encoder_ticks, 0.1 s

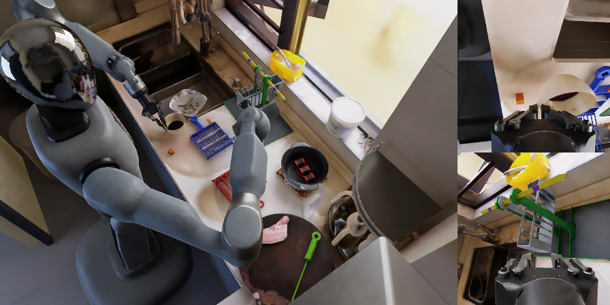R joints 33 36 -66 104 154 -22 28, 554 -26 451, 41 65 -64, 10 -73 -68, 34. L joints 82 14 -9 -122 139 12 -24, 286 176 281, 18 -72 -67, 98 12 14, 6. Camera 57 -670 1413, 29 45 -84, 84 -54 0
2424,2459,1298,3237,3802,1794,2372,34,2982,2205,1948,655,3625,2184,1777,6

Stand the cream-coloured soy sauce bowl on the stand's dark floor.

2424,2459,1298,3237,3802,1794,2372,34,3051,2182,1813,688,3571,2121,1758,0
